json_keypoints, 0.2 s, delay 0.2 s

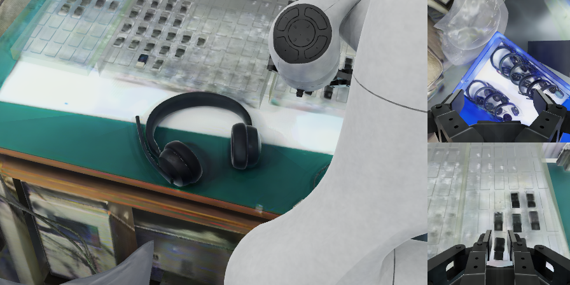R 462 -557 53, 42 -45 -79, -74 -67 -1, 20. L 335 244 312, 2 0 -100, -100 3 -2, 85. Camera -178 17 874, 56 -34 -76, -52 -85 0
{"right": {"points": [412.1, -503.2, 147.4, 477.0, -543.8, 52.9, 447.1, -571.0, 52.6]}, "left": {"points": [332.4, 244.2, 431.6, 282.4, 245.6, 310.5, 387.2, 242.6, 312.7]}}

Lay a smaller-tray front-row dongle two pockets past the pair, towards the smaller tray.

{"right": {"points": [411.5, -504.0, 147.6, 468.9, -551.6, 53.1, 454.2, -565.0, 53.0]}}
